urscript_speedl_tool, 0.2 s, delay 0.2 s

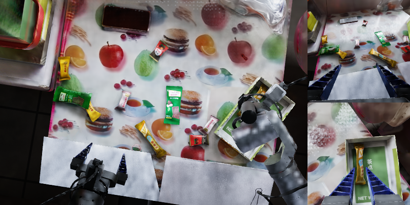R 335 1034 38, 29 90 32, 75 -1 -66, 32. L -146 964 -108, 22 60 77, 95 3 -30, 103. Camera 1084, 0 100 4, 100 0 0

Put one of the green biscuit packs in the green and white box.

speedl(in_tool([-0.051, -0.127, -0.146, 0.14, 0.07, -0.36]), a=5) # right
rq_move(92) # right
speedl(in_tool([0.000, 0.000, 0.000, 0.00, 0.00, 0.00]), a=5) # left
rq_move(0) # left
